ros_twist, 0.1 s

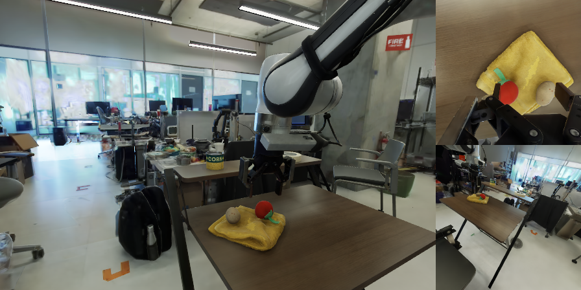R 708 215 119, 6 2 -100, 16 99 3, 80. Camera 275 550 345, 90 -41 -17, -41 -91 2

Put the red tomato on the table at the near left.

twist: {linear: {x: 0.050, y: -0.033, z: 0.020}, angular: {x: -0.02, y: -0.07, z: -0.05}}
gripper: {position: 0.080}
